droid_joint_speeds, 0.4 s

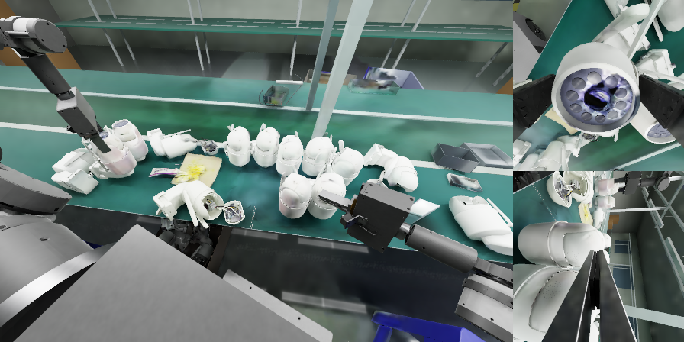R joints 159 -56 -2 110 40 -6 119, 460 -9 201, 25 95 -21, 5 20 98, 0. L joints -109 28 128 -89 -118 76 -134, 330 735 197, 0 -1 -100, 45 89 -1, 86. Torso joints 496. Base. Head 27 48. Camera 144 34 586, 60 31 -74, 46 -89 0

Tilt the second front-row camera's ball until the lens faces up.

[-0.02, -0.01, 0.04, 0.01, 0.12, -0.03, -0.09, 1.00, 0.01, -0.06, 0.12, -0.04, 0.05, -0.16, -0.02, 0.48, 0.000, 0.000, 0.000, 0.000, 0.00, 0.00]
